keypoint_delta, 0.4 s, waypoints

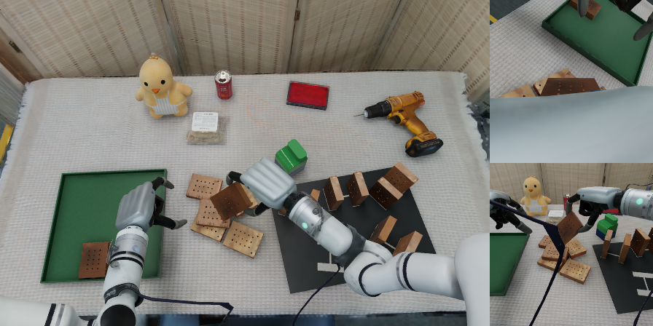R -28 738 249, -72 67 -18, -50 -32 81, 65, tips -21 85 135, -30 139 150, -37 81 95, -41 87 70, -53 92 57. L -174 732 228, 66 70 27, -40 3 92, 82, tips 0 76 138, 12 148 148, 23 82 97, 37 84 82, 59 86 88. Camera 902, -2 91 41, 100 2 0

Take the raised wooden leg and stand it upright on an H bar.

R557496475548529542572560450i500500500 L420531474454559449510488488t500500500i500500500
